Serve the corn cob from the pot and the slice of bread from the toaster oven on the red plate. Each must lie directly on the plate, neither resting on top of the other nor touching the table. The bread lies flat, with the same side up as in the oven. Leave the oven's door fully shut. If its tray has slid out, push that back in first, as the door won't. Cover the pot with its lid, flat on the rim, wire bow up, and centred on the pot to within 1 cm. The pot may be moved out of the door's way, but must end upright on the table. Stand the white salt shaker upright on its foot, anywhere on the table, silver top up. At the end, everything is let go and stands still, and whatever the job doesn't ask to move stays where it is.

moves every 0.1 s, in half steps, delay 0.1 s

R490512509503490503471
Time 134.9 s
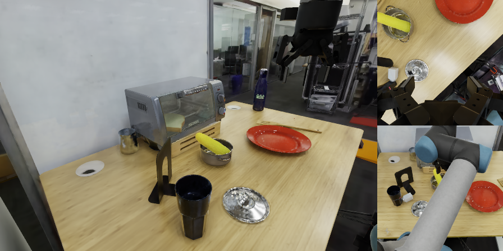C524 R568524360501600502600499496085

R481526518506480505471
R461550537513462509474
R449566547516452510489
R436582557519440513500
R433588560519434515500
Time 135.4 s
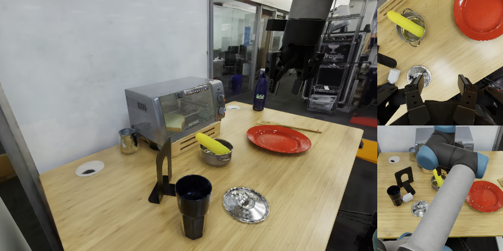C524 R561533368493599510598504521056

R429594563522430516500
R431592561521432515500
R431594561521432515500
R431592561521432515500
R432592558519434515500
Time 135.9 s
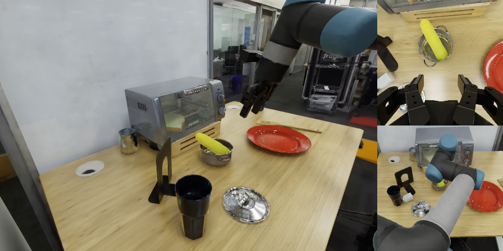C524 R544553383473595519571506570056

R435588555519438513500
R445582546516448512500
R451576538513458509500
R467560522506476505500
R476548511501490502500
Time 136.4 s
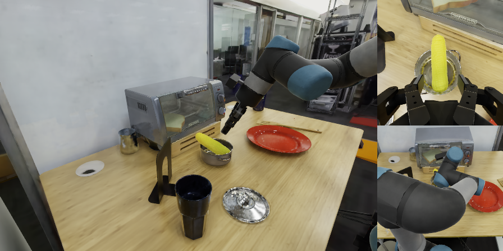C524 R531571395457589516535500594056

R490524501
R495514497
R501504496
R501504496
R501504496
R501504496
R501504496
hold
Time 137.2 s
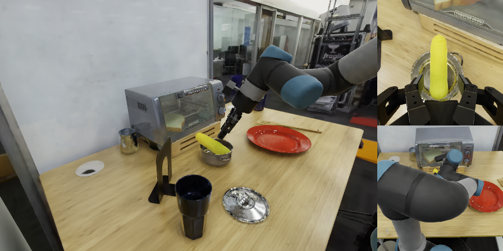C524 R529575396456588515533500594056

hold
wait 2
R492514500
R484526503
R475546506
R471554507
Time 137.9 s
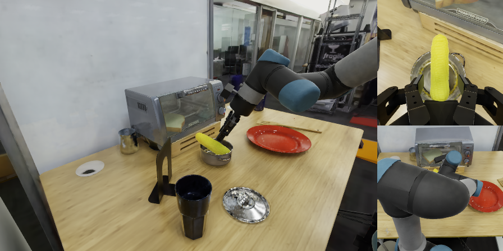C524 R526579396456588515533500594056

R473554506
R476548505
R483538505
R485532505
R491516505500502500460
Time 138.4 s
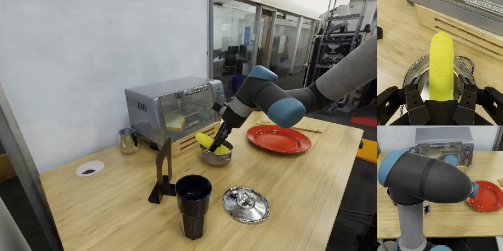C524 R521589397456588515533500594056

R495506504500502500460
R499500502500502500460
R499500502502500499471
R499500502502500499481
R501500502500500500481
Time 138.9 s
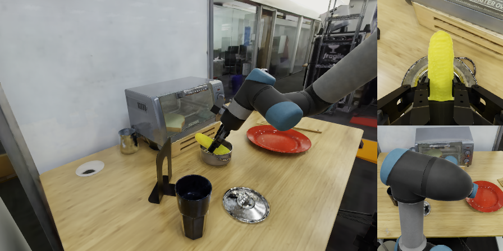C524 R521590397456588516534500594030

R500500500500500500481
hold
hold
hold
hold
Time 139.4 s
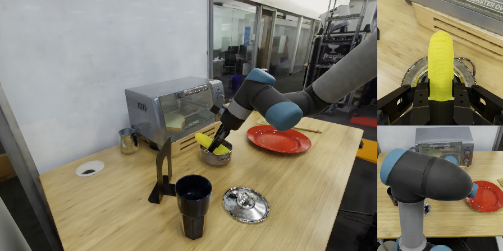C524 R520590397456588516534500594030

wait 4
R498480501
R496458501
R493428504
R490412507
R503424511499504496490
R521444515496506495490
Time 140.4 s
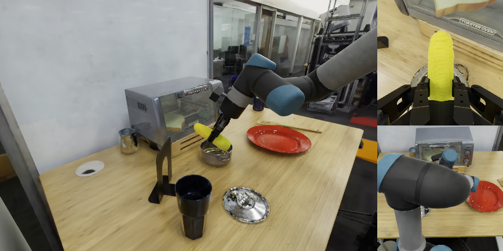C524 R520578398456589515534500594029

R556480521493514490490
R580496528492518486490
R610514538487524479490
R626518543485526477490
R637520546484530476490
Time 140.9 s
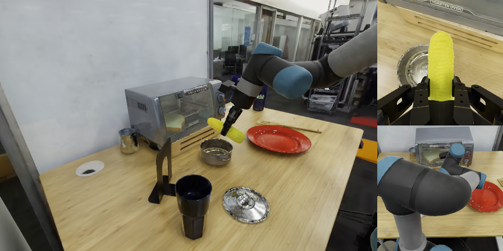C524 R536577403468594513546504589029

R639520546484530476490
R639520546484530474490
R640522548484530474490
R635524545484528476490
R630524542485528477490
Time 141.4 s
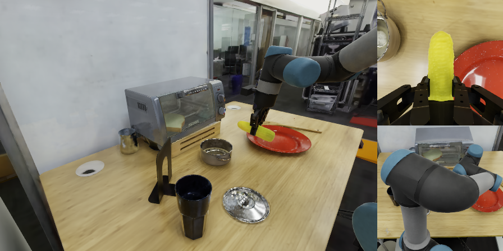C524 R568583413490599504566503575029

R600532533488522483490
R573538526492516486490
R536546514496506493490
R517548507
R503542503
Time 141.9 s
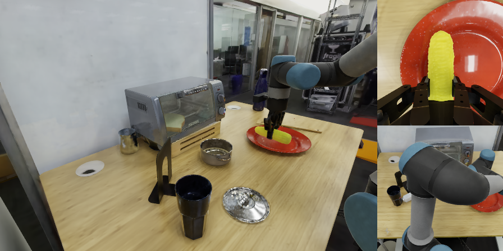C524 R586591419502600497576501565029

R501536502
R501520502
R500510500
hold
hold
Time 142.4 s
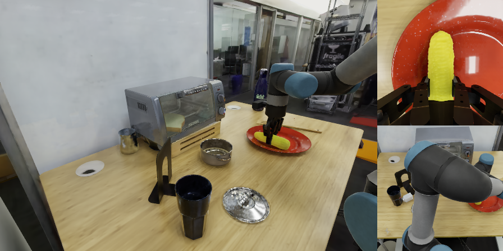C524 R586597419502600497576501565029

R500500500502500499521
R500500500502500499521
R500498500500500500521
R501496502500500500512
R501476502
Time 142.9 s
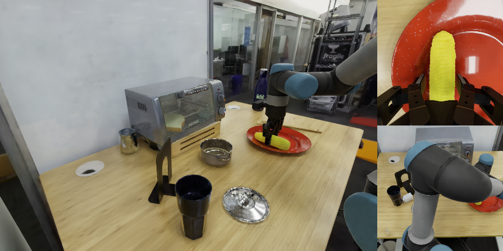C524 R586597419502600497576501565050

R501456502
R490440495500506500500
R481438491500510500500
R451450475502526499486
R428462461502538499486
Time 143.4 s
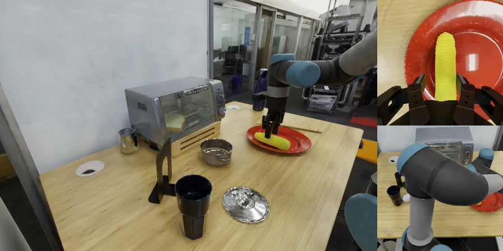C524 R584588417502600496579501562049

R395472444504554501488
R382474435502562501500
R372476430504566501500
R374476429502566501500
R382478433504562501500
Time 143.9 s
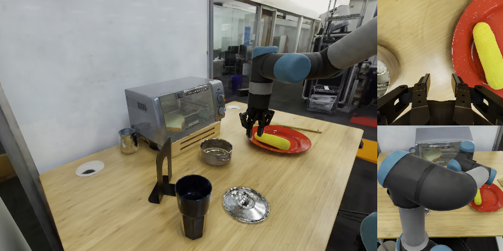C524 R559582404501600498598500521036

R389482437502558501500
R417494454502544501500
R441504470502530501500
R473518487500514500500
R488526493
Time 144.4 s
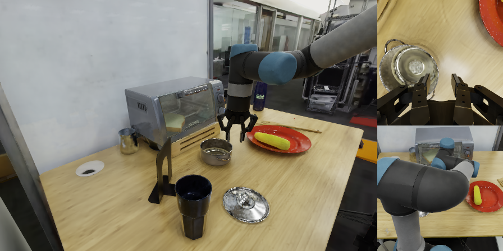C524 R540580393500600500599500485036

R499520498
R500510500
hold
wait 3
R500512500
R500524500
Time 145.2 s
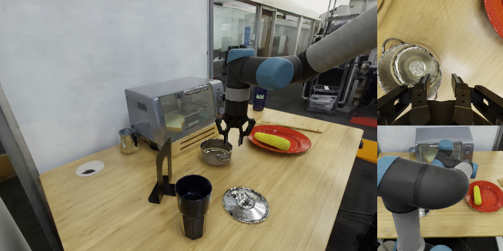C524 R539583393500600500599500483036

R499538498
R499544498
R499538498
R500528500
R500514500500500500464
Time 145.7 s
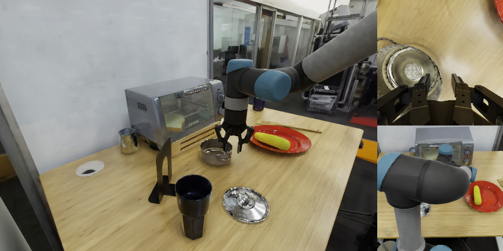C524 R539591393500600500599500483036

R499508498500500500464
R499502498500500500466
R501502498500500500482
R502500499500500500495
R502500499500500500495
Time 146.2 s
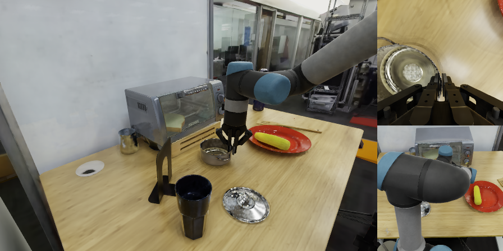C524 R539592393500600500599500483005

R501500498500500500495
R501500498
R500500500
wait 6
R501484498
R501468498
R502460479
R501464462
R504470424
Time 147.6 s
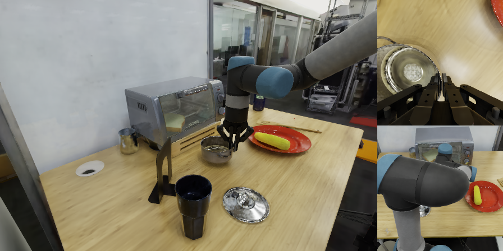C524 R539588390500600499599500483005

R507474398
R510476374
R510476367
R511480363
R510484361
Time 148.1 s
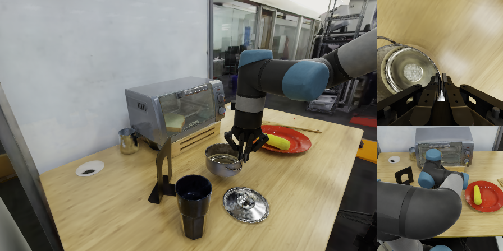C524 R541583365500600499599500483005

R512492361
R512496359
R512502359
R510506361
R511512363
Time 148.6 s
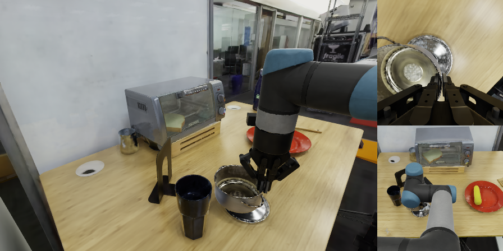C524 R544582332500600500599500483005

R509514365
R509516384
R506514404
R505520440
R502526466
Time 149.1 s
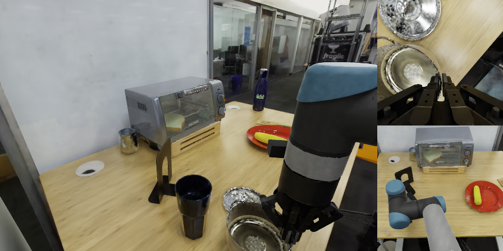C524 R547586305500600500599500483005

R499530490
R497528497
R498516501
R498506501
hold
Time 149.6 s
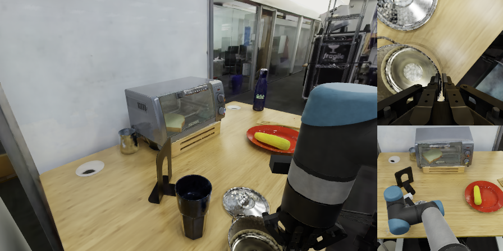C524 R547592302500600500599500483005

hold
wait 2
R498498501500500500527
R498498501500500500527
R498498501500500500527
R500498500500500500515
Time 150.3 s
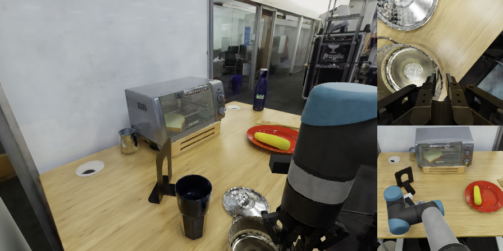C524 R547592303500600500599500483024

R500478500
R500456500
R497438509
R495438518
R487454546
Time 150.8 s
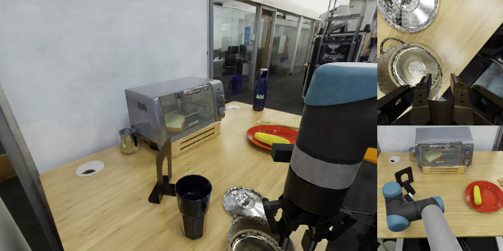C524 R547584303500600500599500483032

R481470568
R471484605
R467486625
R467490631
R469492624
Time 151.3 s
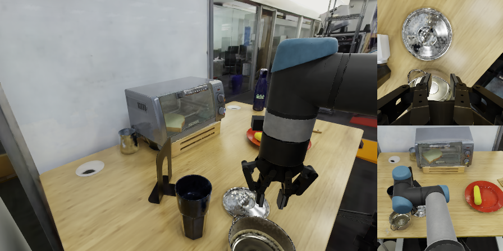C524 R541578323500600500599500483032

R476502593
R481512568
R492522530
R496528514
R501520502
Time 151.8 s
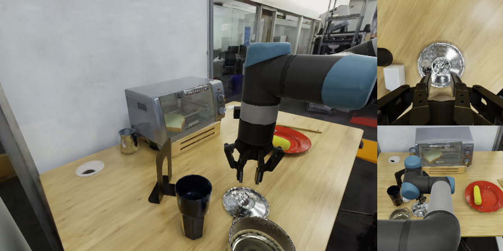C524 R537580340500600500599500483032

R501510502
hold
hold
hold
R502508499500512500488
R502516499500522500488
